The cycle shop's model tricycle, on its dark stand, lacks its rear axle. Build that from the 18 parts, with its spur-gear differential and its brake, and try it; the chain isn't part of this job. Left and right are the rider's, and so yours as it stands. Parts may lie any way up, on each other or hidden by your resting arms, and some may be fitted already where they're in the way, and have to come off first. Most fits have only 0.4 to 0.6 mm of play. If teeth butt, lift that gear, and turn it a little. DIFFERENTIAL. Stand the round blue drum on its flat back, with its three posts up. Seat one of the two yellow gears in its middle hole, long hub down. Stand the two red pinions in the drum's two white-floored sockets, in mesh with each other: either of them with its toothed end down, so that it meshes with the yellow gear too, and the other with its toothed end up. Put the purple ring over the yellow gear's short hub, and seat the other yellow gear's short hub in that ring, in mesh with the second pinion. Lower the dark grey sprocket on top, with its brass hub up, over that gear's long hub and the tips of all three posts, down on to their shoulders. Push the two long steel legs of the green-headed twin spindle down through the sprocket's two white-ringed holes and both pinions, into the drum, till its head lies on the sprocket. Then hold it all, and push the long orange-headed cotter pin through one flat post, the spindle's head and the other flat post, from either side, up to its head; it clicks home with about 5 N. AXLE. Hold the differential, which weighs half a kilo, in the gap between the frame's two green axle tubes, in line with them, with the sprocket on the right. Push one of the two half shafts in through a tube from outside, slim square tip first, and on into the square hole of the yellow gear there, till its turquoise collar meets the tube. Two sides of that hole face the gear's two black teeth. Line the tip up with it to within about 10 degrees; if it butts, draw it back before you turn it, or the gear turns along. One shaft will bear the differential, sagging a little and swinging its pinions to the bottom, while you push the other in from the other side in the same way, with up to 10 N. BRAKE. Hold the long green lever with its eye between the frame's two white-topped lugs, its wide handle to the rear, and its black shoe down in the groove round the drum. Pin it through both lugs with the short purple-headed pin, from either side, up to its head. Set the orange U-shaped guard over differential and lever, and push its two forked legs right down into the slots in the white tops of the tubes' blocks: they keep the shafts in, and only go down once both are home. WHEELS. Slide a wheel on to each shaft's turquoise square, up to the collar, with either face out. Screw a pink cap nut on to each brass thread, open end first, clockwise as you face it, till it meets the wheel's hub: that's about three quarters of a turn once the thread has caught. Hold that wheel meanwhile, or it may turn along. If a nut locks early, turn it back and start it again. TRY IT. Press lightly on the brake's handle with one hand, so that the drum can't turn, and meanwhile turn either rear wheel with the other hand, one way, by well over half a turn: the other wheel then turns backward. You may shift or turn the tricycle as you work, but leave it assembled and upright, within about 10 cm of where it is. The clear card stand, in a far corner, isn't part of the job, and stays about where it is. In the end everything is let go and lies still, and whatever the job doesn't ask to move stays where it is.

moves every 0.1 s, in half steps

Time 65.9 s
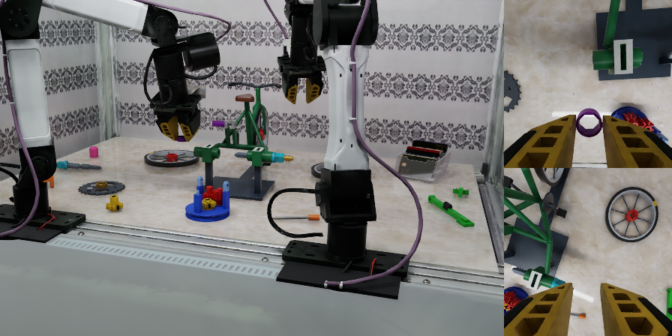C515 R532544564501594533599495510024 L466564547509595530594502466021

R645508522480520505500 L576544376504532492490
R647528510481520507500 L577546391504528492490
R646540507484520508500 L572548403503524490490
R644552499486518509500 L556546436503512490490
